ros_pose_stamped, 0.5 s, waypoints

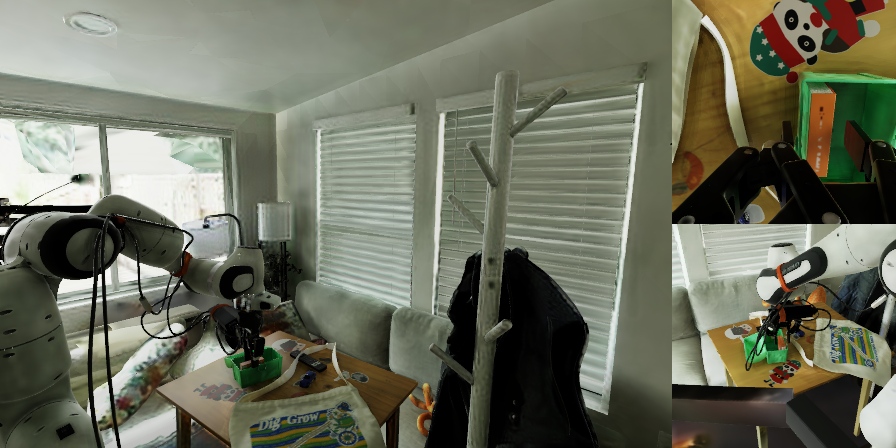R 475 138 74, 0 0 -100, 12 99 0, 44. Camera -34 -735 609, 70 71 -13, 71 -70 0
pose: {position: {x: 0.4752, y: 0.1378, z: 0.0736}, orientation: {x: -0.061, y: -0.998, z: 0.000, w: 0.001}}
gripper: {position: 0.0440}

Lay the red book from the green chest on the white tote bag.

pose: {position: {x: 0.4743, y: 0.1362, z: 0.0768}, orientation: {x: -0.061, y: -0.998, z: 0.000, w: 0.000}}
gripper: {position: 0.0006}
